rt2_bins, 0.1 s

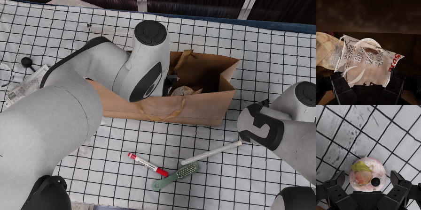R 480 -306 31, 0 0 -100, -84 -55 1, 85. L 533 74 142, -1 0 -100, -5 100 0, 70. Camera 187 18 1095, 29 4 -96, 12 -99 0

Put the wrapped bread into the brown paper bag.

0 128 128 128 128 128 128 0 128 128 128 128 128 128 45
